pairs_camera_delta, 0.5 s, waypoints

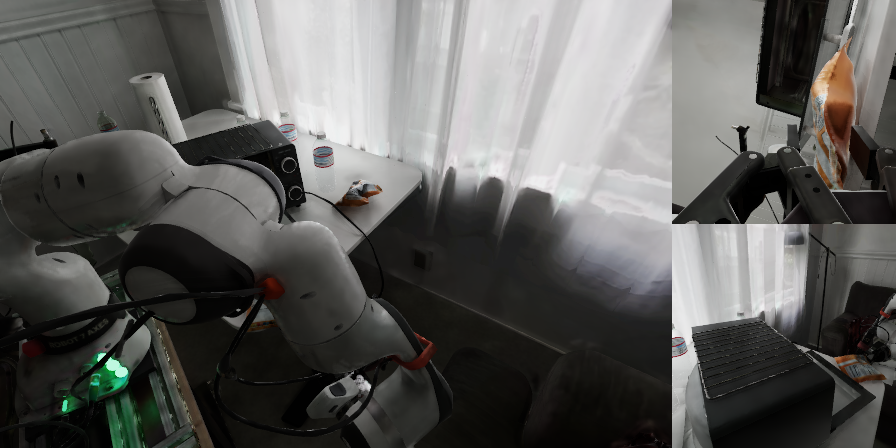R -82 188 751, -56 -66 50, 8 56 82, 43. Camera 640, -7 -77 -63

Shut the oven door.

position x=+38 y=-24 z=-65 rotation rx=-12.7 ry=+0.9 rz=-1.4 grip=-1
